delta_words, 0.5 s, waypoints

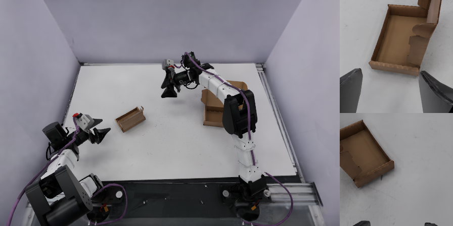R -35 720 559, -91 42 -5, -4 3 100, 49. L -295 735 380, 64 18 74, 74 9 -66, 52. Camera 862, 0 86 51, 100 0 0

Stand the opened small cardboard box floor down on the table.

done
